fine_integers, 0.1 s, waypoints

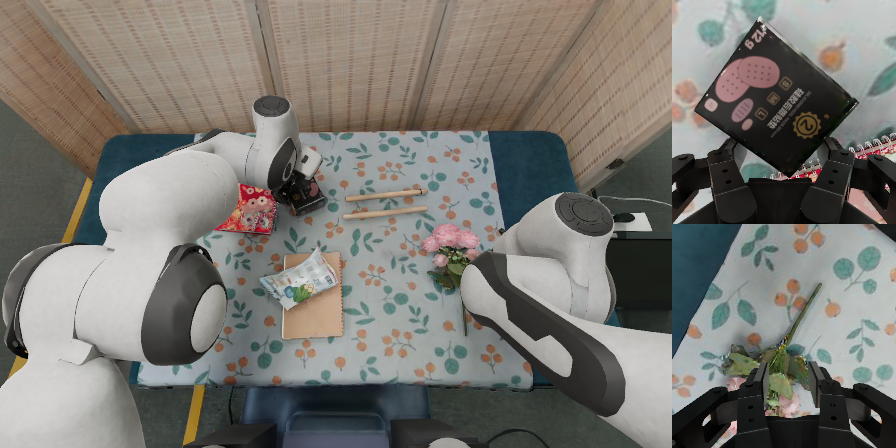R 377 -336 153, 0 1 -100, -51 86 0, 34. L 671 92 38, -1 1 -100, -89 46 1, 60. Camera 194 -26 878, 41 0 -91, -3 -100 -1
37702,-33614,15286,-8315,30248,81,3400,67103,9215,3826,16325,-26812,-147,5975

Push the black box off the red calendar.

37705,-33649,15284,-8433,30235,44,3412,67067,8900,3836,16296,-26806,-83,6000
